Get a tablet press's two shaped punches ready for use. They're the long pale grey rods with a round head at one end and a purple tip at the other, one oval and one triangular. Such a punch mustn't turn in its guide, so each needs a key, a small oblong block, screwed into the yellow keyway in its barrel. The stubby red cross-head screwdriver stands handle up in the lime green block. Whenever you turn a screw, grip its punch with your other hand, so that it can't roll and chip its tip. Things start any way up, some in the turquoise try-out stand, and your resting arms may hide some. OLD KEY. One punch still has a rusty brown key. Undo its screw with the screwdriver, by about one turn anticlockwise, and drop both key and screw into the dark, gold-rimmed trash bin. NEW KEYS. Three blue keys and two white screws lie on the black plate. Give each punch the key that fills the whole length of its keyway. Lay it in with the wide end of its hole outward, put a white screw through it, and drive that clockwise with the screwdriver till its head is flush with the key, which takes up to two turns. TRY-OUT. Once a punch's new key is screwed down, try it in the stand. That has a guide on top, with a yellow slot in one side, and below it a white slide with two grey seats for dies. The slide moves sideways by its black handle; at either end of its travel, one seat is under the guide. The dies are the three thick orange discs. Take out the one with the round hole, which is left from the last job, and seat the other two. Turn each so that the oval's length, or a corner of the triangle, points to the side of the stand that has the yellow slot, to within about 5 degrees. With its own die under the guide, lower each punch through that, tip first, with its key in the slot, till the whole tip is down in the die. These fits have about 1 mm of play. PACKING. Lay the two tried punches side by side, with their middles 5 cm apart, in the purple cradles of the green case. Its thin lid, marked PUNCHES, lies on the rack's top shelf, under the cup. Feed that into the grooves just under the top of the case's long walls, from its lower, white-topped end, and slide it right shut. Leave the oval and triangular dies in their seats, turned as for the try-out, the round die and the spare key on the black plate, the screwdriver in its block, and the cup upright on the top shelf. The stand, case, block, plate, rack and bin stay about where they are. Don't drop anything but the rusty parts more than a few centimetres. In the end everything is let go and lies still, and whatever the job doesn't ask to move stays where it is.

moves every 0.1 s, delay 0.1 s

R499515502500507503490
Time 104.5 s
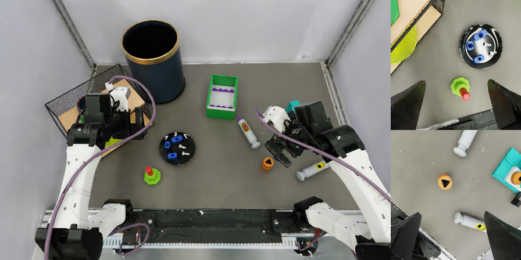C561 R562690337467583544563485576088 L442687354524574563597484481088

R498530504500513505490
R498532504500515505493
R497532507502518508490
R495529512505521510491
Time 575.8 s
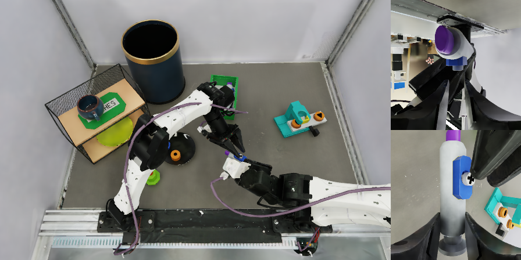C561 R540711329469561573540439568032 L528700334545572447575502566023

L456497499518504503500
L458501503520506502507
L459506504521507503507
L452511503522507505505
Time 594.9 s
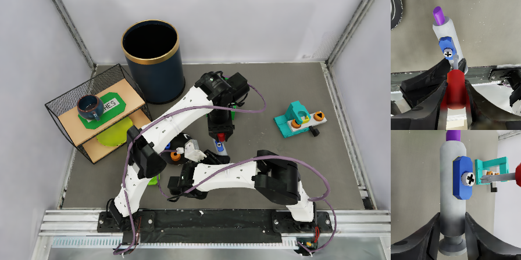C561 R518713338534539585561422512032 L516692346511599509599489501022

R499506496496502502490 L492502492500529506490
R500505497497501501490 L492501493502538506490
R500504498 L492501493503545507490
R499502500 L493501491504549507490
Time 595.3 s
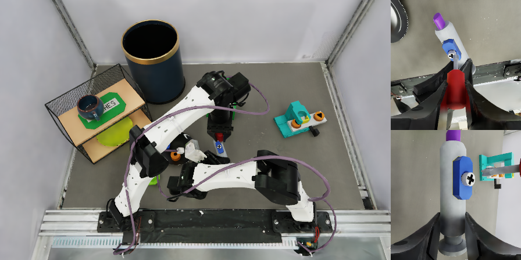C561 R518714337535543583563423514032 L515692346511599509596491474022

L494502492504551508490
L492502492505551508490
L492502495506551508490
L492502495506551508490
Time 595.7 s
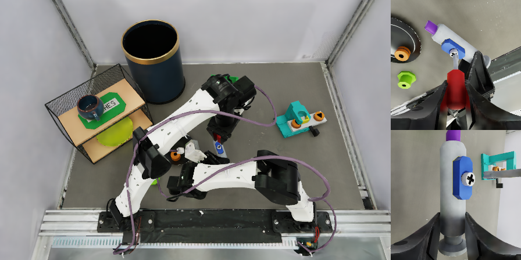C561 R518715337534544583563424514032 L514693345512599509575497434022

L493502496506552508490
L494499496507552507490
L495496497507547505490
L495494497507541504490
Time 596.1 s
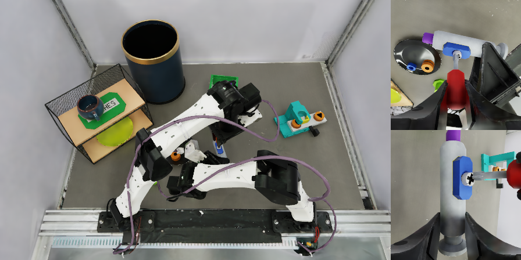C561 R517715337534545583564425514032 L514696345509599509537505407022

R502498501 L495492498505528502490
R502498501 L495492498503517501490
R502498501 L495492497502510501490
R502498501 L495492496501506501490
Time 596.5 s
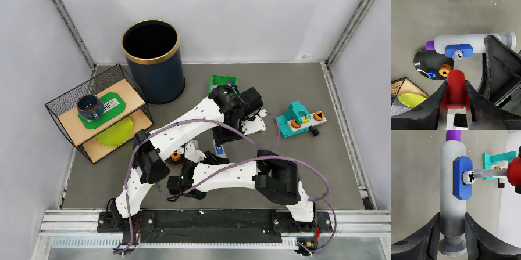C561 R517715337534545583564425514032 L514696345510599510517509402022

R502498501 L495492495501504501490
R502498501 L495492495
R502498501 L495492494
R502499501 L495493494
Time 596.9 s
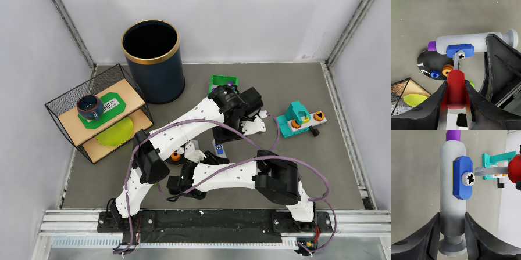C561 R517715337534544583564424514032 L514694345511599512514510401022

L495496495
L496499497
L497502498
L499503499
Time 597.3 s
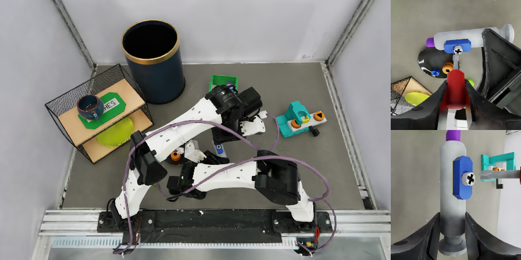C561 R517714337534543583563424514032 L513693344511599511513510401022

L500503500
L501503501
L501503501
L501503501
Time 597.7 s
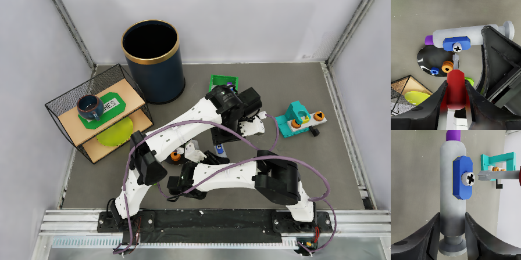C561 R518715337534543583563424514032 L512693344510599511513510401022

L501503501
L501503501
L501503501
L501503501
L502505500501506501490
L503508500502514501490
L503508500502513501490
L506505500503515499490
L508499502505516497490
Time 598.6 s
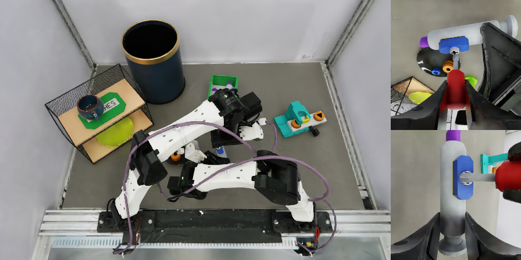C561 R518715337534543583563423514032 L511697343506599509504509400022

L508499502504513496490
R498498500 L508501503503509496490
R498498500 L508501503502505496490
R498498501 L508500503502503496490
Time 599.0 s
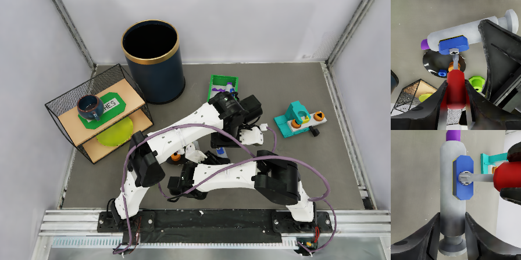C561 R518715337535544583563423514032 L512697343507599510495511401022

R498498501 L508500504502503496490
R498498501 L508500504502502496490
R498498501 L508500503502502496490
R498498501 L508500503502502496490
